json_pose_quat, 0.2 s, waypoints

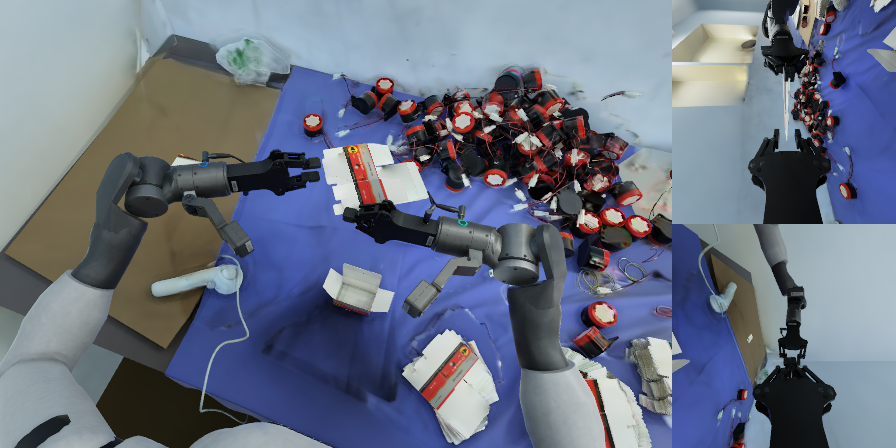R 405 99 290, -7 100 -2, 3 2 100, 1. L 464 180 295, 52 -85 -9, -5 7 -100, 28. Camera 115 14 807, 45 16 -88, 34 -94 0
{"right": {"position": [0.405, 0.099, 0.290], "rotation": [0.034, 0.016, -0.714, -0.699], "gripper": 0.001}, "left": {"position": [0.464, 0.180, 0.295], "rotation": [0.178, -0.201, 0.709, -0.651], "gripper": 0.028}}

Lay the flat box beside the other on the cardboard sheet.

{"right": {"rotation": [0.034, 0.017, -0.714, -0.699], "gripper": 0.000}, "left": {"position": [0.476, 0.158, 0.288], "rotation": [0.178, -0.194, 0.674, -0.690], "gripper": 0.029}}
